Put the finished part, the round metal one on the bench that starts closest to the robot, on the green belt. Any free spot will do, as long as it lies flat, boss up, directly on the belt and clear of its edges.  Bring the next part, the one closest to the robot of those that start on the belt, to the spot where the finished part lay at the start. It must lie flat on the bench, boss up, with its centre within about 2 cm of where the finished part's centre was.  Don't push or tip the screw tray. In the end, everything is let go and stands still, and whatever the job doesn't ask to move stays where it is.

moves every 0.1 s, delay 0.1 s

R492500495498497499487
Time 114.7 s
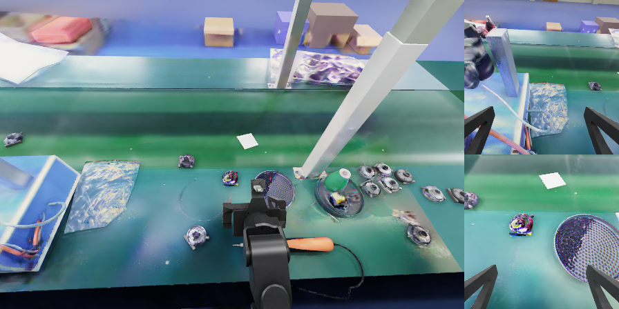C554 R513616299496560580600500505099e529616188 L397569274498535594600496503099e388615182

R484500491497493499487
R473497486497489499494
R470498481495487498500
R462501475493483497500
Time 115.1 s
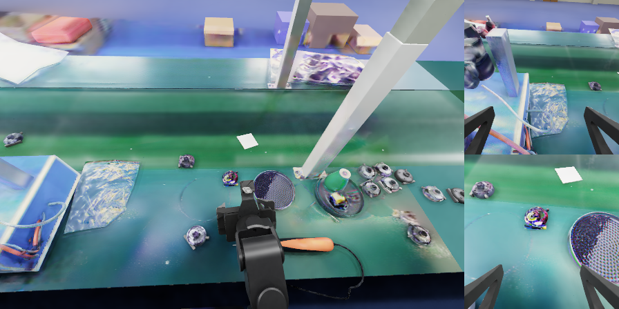C554 R505617295488565575599499516086e529615188 L397569274498535594600496503099e388615182

R458502474492481497500
R459504475493482498500
R462507476493483498500
R469510479494486498500
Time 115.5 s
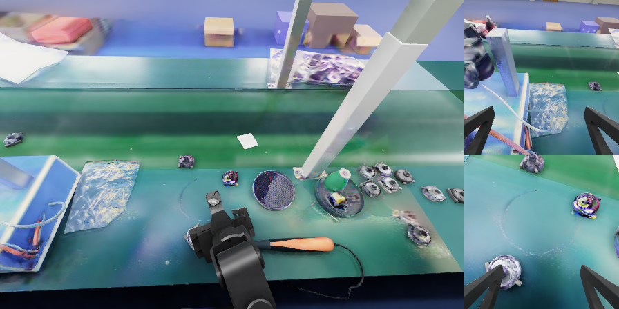C554 R491618286475573564592499538086e531615188 L397569274498535594600496503099e388615182

R476510484496489498500
R484511488496492499500
R490511491496494499500
R497509495497498499500
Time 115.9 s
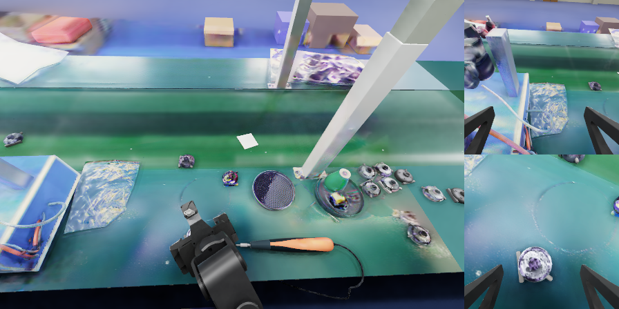C554 R480621279466577553584499554086e531615189 L397569274498535594600496503099e388615182

R499506498e507498501
R500504499e506498501
R500503499
R500503499
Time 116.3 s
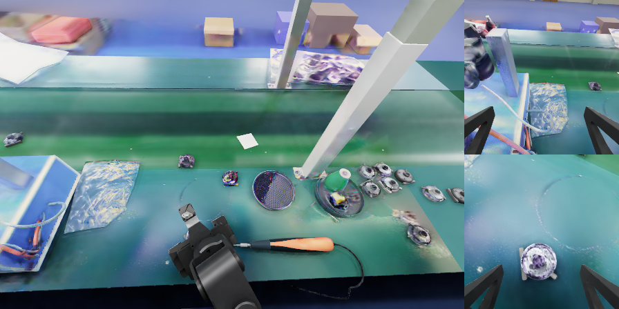C554 R480623278466579552583500555086e533615190 L397569274498535594600496503099e388615182

R500503499
hold
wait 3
R498507501
R496513502
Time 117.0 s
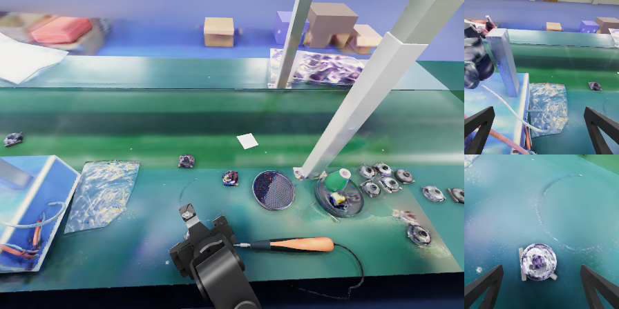C554 R480623278466578552583500555086e533615190 L397569274498535594600496503099e388615182

R496516501
R497514500
R497512499
R497510498
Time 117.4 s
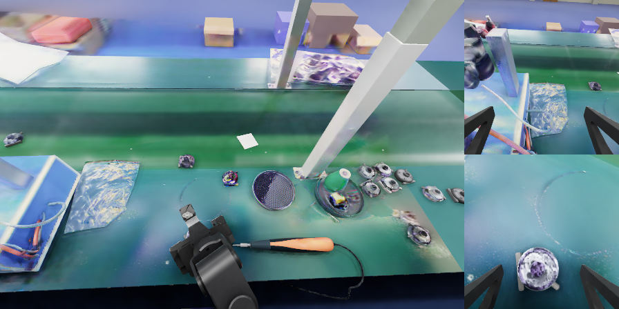C554 R479627280466578552583500555086e533615190 L397569274498535594600496503099e388615182

R497510499
R496509499
R495509499
R495506498
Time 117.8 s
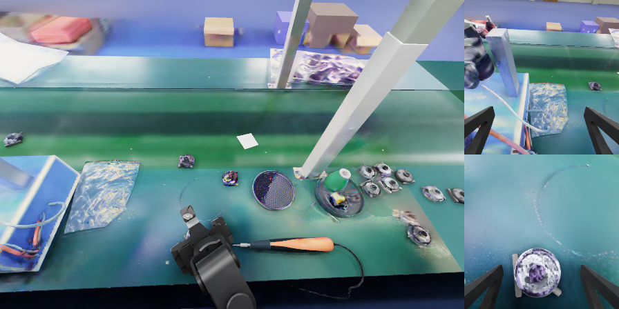C554 R479631280466579552583500555086e533615189 L397569274498535594600496503099e388615182

R496504498e500500500
R496502498e500500500
R497501498
hold
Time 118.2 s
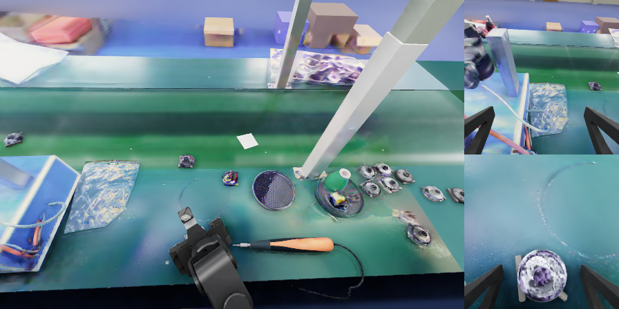C554 R477632280466579551583500555086e533615189 L397569274498535594600496503099e388615182

hold
R499500499500499500460
R499500499500499500460
R500500500500500500464
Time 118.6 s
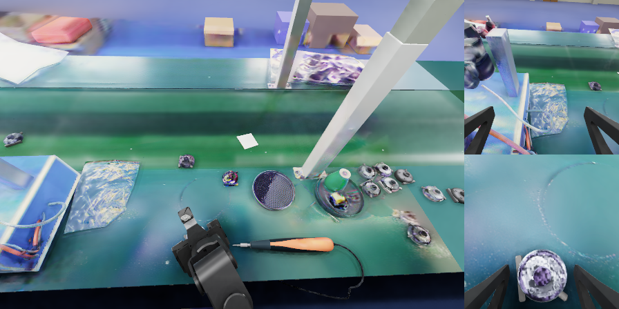C554 R477632280466579551583500555071e533615189 L397569274498535594600496503099e388615182

R501500500500500499482
R500500500500500500482
R500500500500500500482
R501492505
R502483510
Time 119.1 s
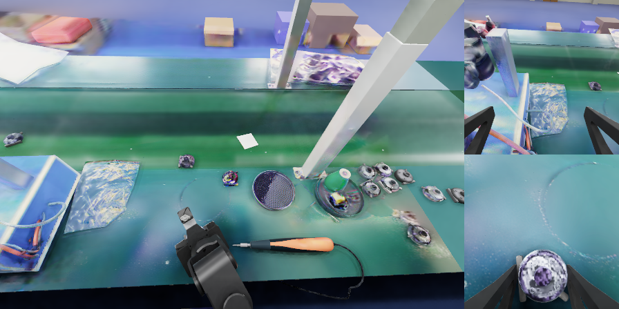C554 R477632279466579551583500556053e533615189 L397569274498535594600496503099e388615182

R504478525
R506473542503503501490
R512474560504506500490
R512480565502506501490
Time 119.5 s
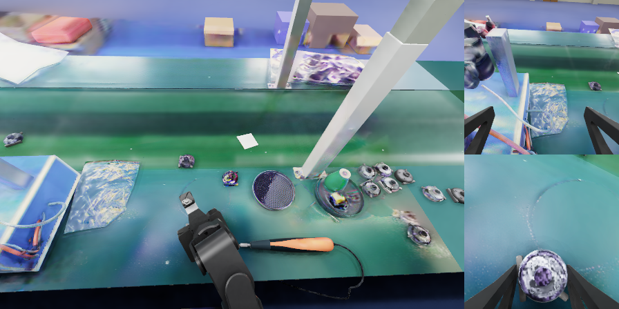C554 R479626289468580551584499555053e532613200 L397569274498535594600496503099e388615182

R511488568500507502490
R511491570500507502490
R511495570500507501490
R512497570500507501490
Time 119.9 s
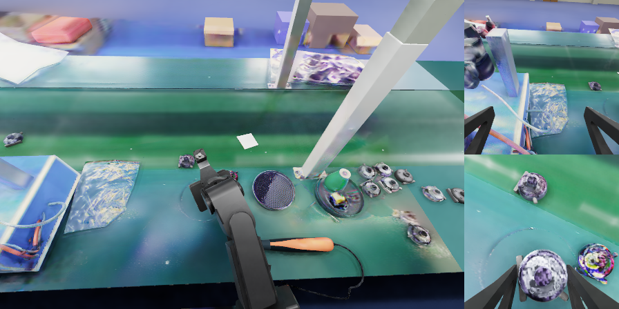C554 R484622315472579554588498547053e530608221 L397569274498535594600496503099e388615182

R511501566499507501490
R512505562498507501490
R508508551498505501490
R506510542498504500490
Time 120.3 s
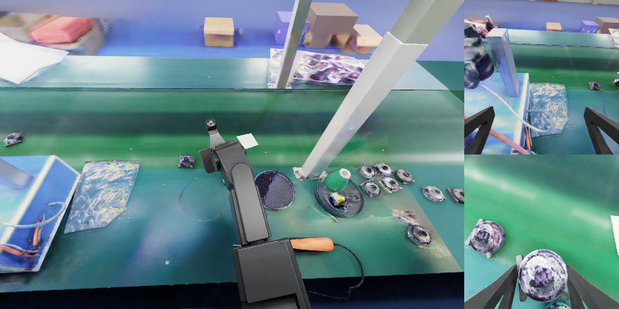C554 R488622338476578557591499540053e528598238 L397569274498535594600496503099e388615182

R503512527
R499513517
R497511508
R495508504
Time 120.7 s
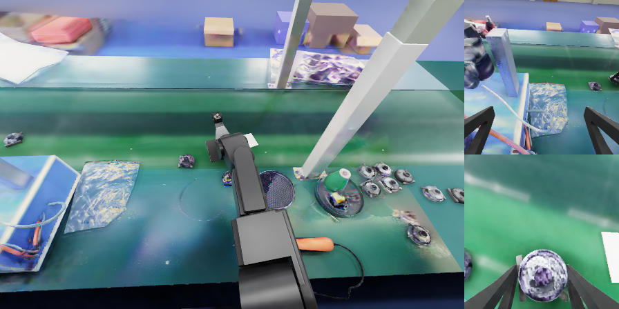C554 R491628350478579557593500536053e526591248 L397569274498535594600496503099e388615182

R493502504
R492499504
R493497505
R493498504
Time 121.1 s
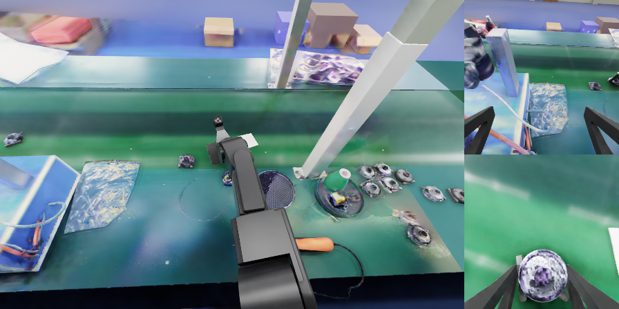C554 R492632350478580557593500536053e526590248 L397569274498535594600496503099e388615182

R493499503
R493499502
R493499502
R493499502
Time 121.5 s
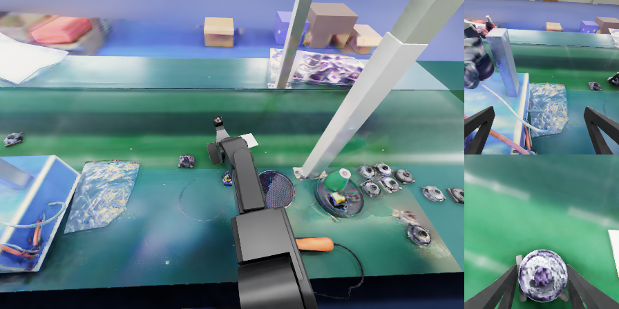C554 R491632350478579557593500536053e526590248 L397569274498535594600496503099e388615182

R493499501
R494500501
R496499501
R497499500
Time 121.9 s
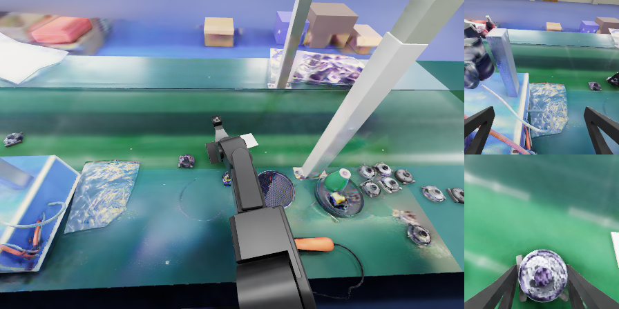C554 R491632351478579557593500536053e525590249 L397569274498535594600496503099e388615182

R497499500
R497499500
R497499500
hold
R502499501
